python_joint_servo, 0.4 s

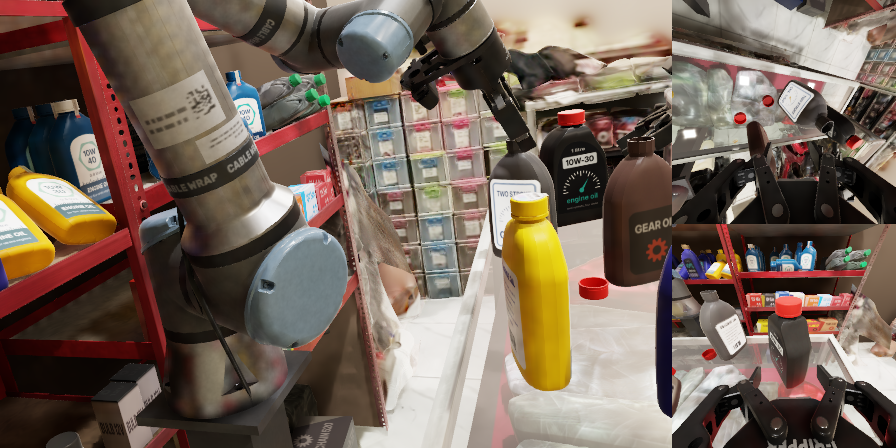R joints -74 -127 -103 -15 146 -60, 612 -114 126, 0 87 -50, 100 0 0, 87. L joints -118 -74 -135 -28 85 -129, 331 40 225, 44 -33 -83, 89 23 38, 62. Camera -555 -6 380, 89 35 -28, 32 -93 -16
right.servo_j([-1.284, -2.211, -1.789, -0.258, 2.551, -1.045])
right.gripper.move(0.087)
left.servo_j([-2.057, -1.291, -2.350, -0.492, 1.481, -2.251])
left.gripper.move(0.062)

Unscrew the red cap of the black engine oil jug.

right.gripper.move(0.086)
left.servo_j([-2.065, -1.269, -2.231, -0.693, 1.497, -2.083])
left.gripper.move(0.061)
